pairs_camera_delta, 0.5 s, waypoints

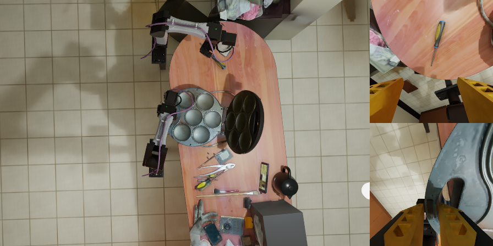R -99 -51 1924, -10 3 100, 99 14 9, 20. L 138 -395 1812, 4 -2 100, -54 84 4, 92. Camera 1990, 3 -1 -100

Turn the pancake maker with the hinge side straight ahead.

R: position x=+30 y=+8 z=+1 rotation rx=+1.1 ry=+2.8 rz=-14.4 grip=-20 | L: position x=+0 y=-1 z=+1 rotation rx=+0.2 ry=-0.3 rz=+0.5 grip=+1
